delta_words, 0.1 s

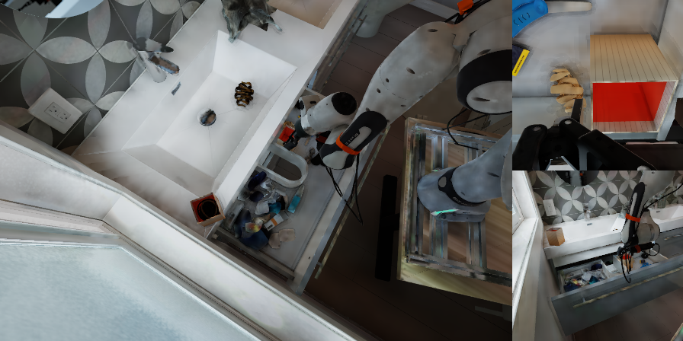R 129 924 434, -29 94 17, -51 0 -86, 88. Camera 751, -1 95 30, 100 1 0

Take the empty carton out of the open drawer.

R left 2 down 5 away 1 tipaway 0
